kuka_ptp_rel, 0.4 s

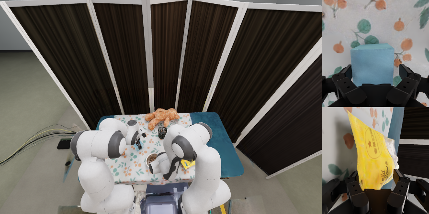R joints 15 23 25 -154 -76 104 41, 312 -223 53, 37 -83 -41, 19 -36 91, 62. L joints 3 11 -10 -147 5 157 1, 440 188 61, -2 0 -100, -84 -54 2, 85. Camera -120 -7 1131, 70 -2 -71, -2 -100 1

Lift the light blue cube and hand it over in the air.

R: PTP_REL {A1 -0.06, A2 0.06, A3 0.10, A4 -0.03, A5 -0.06, A6 -0.01, A7 0.14}
R: GRIP(58.3)
L: PTP_REL {A1 0.03, A2 0.07, A3 -0.04, A4 0.23, A5 0.03, A6 -0.36, A7 -0.14}
L: GRIP(81.0)
